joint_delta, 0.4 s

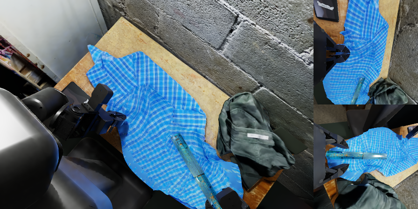R joints 53 -54 -31 -124 1 20 64, 241 -385 82, 13 38 -91, 95 -32 0, 57. L joints 24 21 -24 -140 66 57 59, 243 35 64, 47 -27 -84, -12 -96 24, 0. Camera 191 -170 947, 19 16 -97, 63 -77 0

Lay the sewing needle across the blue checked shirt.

R500500500500500500500501 L433462448549488522484499
